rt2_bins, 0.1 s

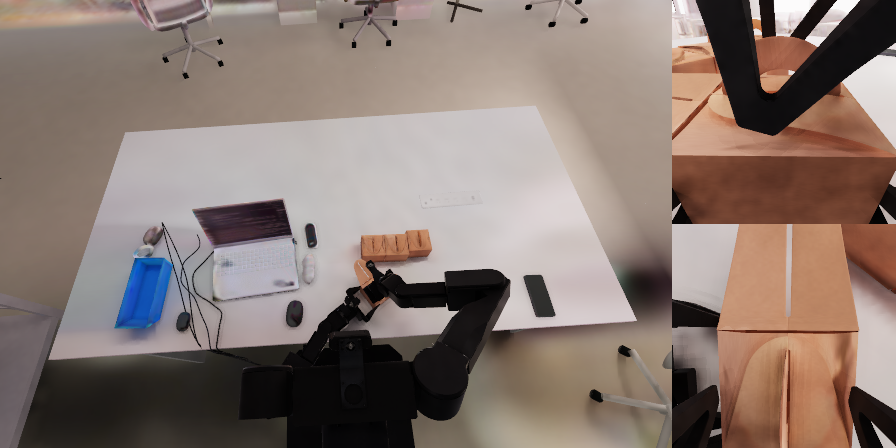R 343 -138 104, 26 17 -95, 54 -84 0, 85. L 322 -111 42, 55 -83 -10, -83 -55 0, 94. Camera 11 21 1311, 45 -1 -89, -6 -100 -2

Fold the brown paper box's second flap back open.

0 128 128 125 128 128 128 33 128 128 128 128 128 128 28
